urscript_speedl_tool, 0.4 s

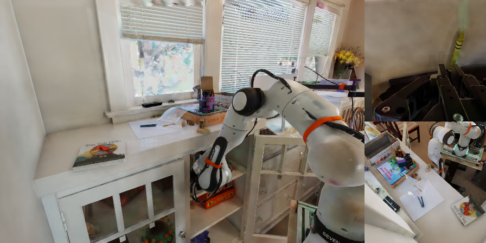R -4 666 902, -50 79 35, -78 -24 -57, 14. Camera 697, -1 29 96, 100 2 0

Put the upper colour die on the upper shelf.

speedl(in_tool([0.058, -0.064, -0.097, 0.19, 0.15, 0.13]), a=5)
rq_move(215)
